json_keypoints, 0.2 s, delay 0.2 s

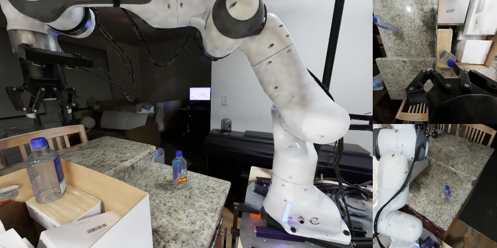R 625 332 389, 0 0 -100, -1 100 0, 60. Camera 108 537 478, 43 -87 -24, -90 -44 -2
{"arm": {"points": [624.8, 331.6, 508.9, 625.6, 292.2, 388.7, 625.2, 372.2, 389.1]}}

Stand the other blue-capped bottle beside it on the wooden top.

{"arm": {"points": [576.3, 255.6, 499.1, 577.5, 216.3, 378.8, 577.3, 296.3, 379.3]}}
